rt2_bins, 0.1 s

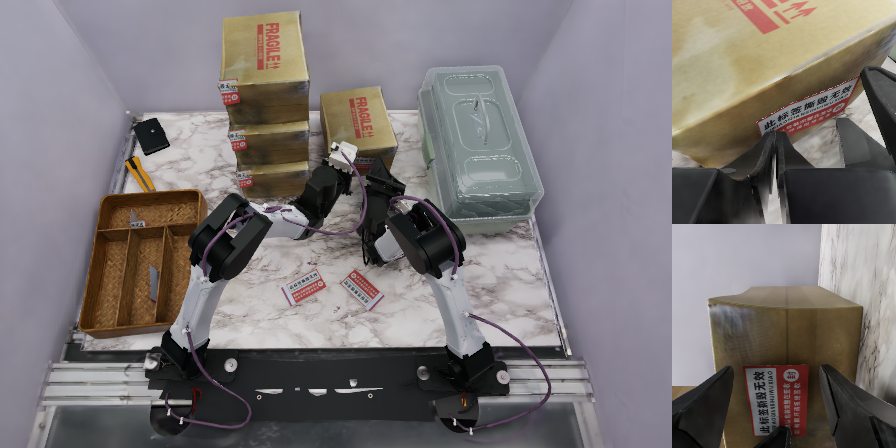R 501 -117 73, 94 -35 1, 0 -1 -100, 68. L 502 -34 80, 91 -39 -15, -40 -92 -1, 0. Camera -133 -19 982, 46 1 -89, 4 -100 1

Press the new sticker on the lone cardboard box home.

0 128 128 128 128 128 128 38 128 128 128 128 128 128 255
